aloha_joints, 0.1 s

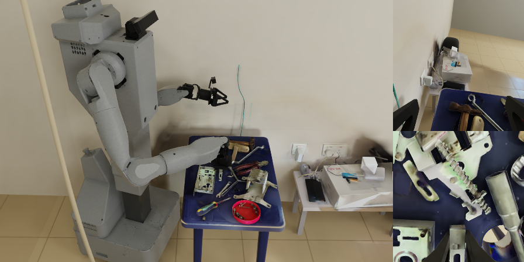R joints -32 -24 59 87 32 -33 77, 497 27 14, -7 24 -97, 97 24 0, 16. L joints -29 -6 8 -138 13 29 -13, 434 308 271, 94 27 -21, 31 -93 19, 89. Camera 860 -1457 1302, -26 78 -56, 95 32 0
[-0.506, -0.101, 0.140, -2.416, 0.222, 0.510, -0.229, 0.99, -0.560, -0.413, 1.023, 1.527, 0.563, -0.583, 1.344, 0.18]

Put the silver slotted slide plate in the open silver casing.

[-0.506, -0.101, 0.140, -2.416, 0.222, 0.510, -0.229, 0.99, -0.558, -0.412, 1.024, 1.521, 0.565, -0.578, 1.332, 0.00]
